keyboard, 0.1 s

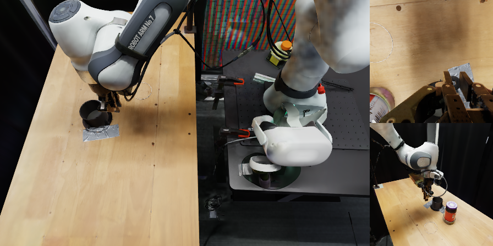R -212 652 397, 6 100 -3, -11 -2 -99, 18. Camera 761, 1 89 46, 100 -1 0

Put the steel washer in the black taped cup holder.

> a13 w2 j1 x18
